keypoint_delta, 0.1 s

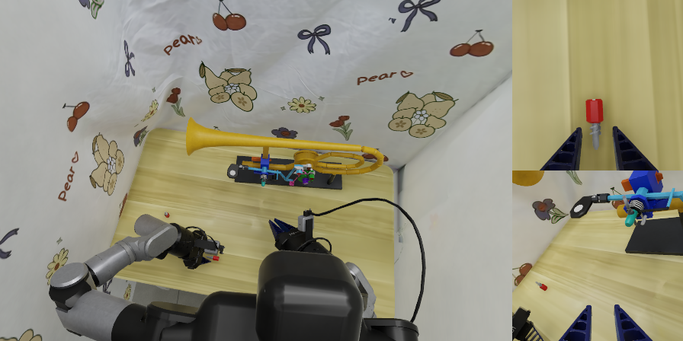R 71 1090 320, -57 35 74, 79 49 38, 20. L -141 1262 245, 49 86 -10, -18 -1 -98, 28. Camera 1292, 1 91 41, 100 -1 0

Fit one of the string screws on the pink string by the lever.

R500500500 L503506500500500496501500505
